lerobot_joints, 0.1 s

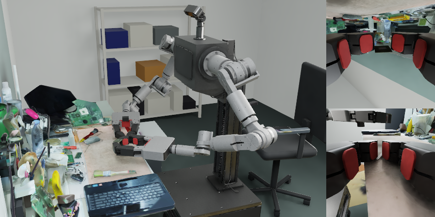R joints 113 -73 46 39 -41 65 -130, 497 -48 22, 22 97 -12, 97 -22 -1, 12. L joints -71 -48 147 -113 -63 -33 -127, 585 160 97, 80 -59 -5, 60 80 6, 6. Torso joints 553. Base. Camera 837 1703 850, -29 -89 -34, -95 31 0
{"right_j1.pos": 113.3, "right_j2.pos": -73.2, "right_j3.pos": 45.7, "right_j4.pos": 38.8, "right_j5.pos": -41.3, "right_j6.pos": 64.8, "right_j7.pos": -129.7, "right_grip.pos": 11, "left_j1.pos": -70.8, "left_j2.pos": -47.5, "left_j3.pos": 147.2, "left_j4.pos": -113.3, "left_j5.pos": -62.8, "left_j6.pos": -33.3, "left_j7.pos": -127.4, "left_grip.pos": 6, "t1.pos": 552.8, "forward.pos": 0.0, "left.pos": 0.0, "turn_left.pos": 0.0}

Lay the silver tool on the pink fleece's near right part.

{"right_j1.pos": 113.4, "right_j2.pos": -73.4, "right_j3.pos": 45.7, "right_j4.pos": 38.4, "right_j5.pos": -41.2, "right_j6.pos": 65.1, "right_j7.pos": -129.7, "right_grip.pos": 0, "left_j1.pos": -70.8, "left_j2.pos": -47.5, "left_j3.pos": 147.2, "left_j4.pos": -113.3, "left_j5.pos": -62.8, "left_j6.pos": -33.3, "left_j7.pos": -127.4, "left_grip.pos": 0, "t1.pos": 552.8, "forward.pos": -0.1, "left.pos": 0.0, "turn_left.pos": 0.0}
